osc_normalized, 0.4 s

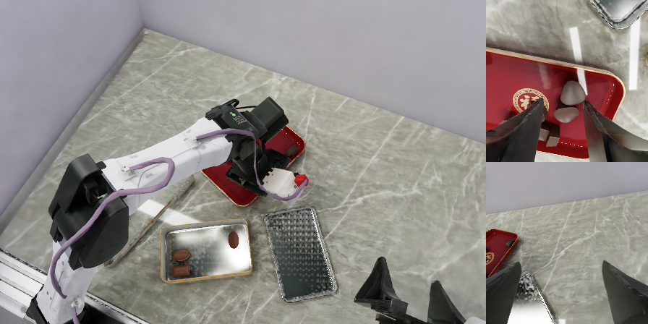R 308 -219 232, 100 5 0, 5 -98 -18, 89. L 424 85 58, 1 -36 -93, -98 19 -9, 46. Camera 167 -7 773, 36 17 -92, 41 -91 -1

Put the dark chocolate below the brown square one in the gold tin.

[0.000, 0.000, 0.000, 0.000, 0.000, 0.000, -0.99, -0.001, 0.004, -0.008, -0.002, 0.004, -0.003, -0.07]
